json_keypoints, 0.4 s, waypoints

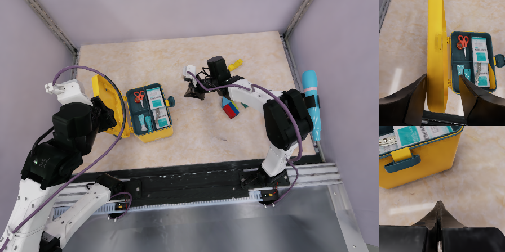R 372 -10 104, 13 89 -43, 99 -15 -1, 0. L 230 265 281, 85 10 -51, 20 -97 14, 50. Camera -36 -3 840, 34 -1 -94, -8 -100 -2
{"right": {"points": [356.6, -117.4, 154.9, 362.3, -8.6, 103.6, 382.1, -11.6, 103.4]}, "left": {"points": [128.0, 252.8, 342.8, 237.2, 230.4, 286.2, 223.5, 298.7, 276.3]}}

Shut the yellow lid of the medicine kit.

{"right": {"points": [356.8, -117.0, 155.7, 362.3, -8.6, 103.6, 382.1, -11.6, 103.4]}, "left": {"points": [127.9, 252.3, 343.0, 237.0, 228.8, 286.7, 223.7, 297.0, 276.3]}}
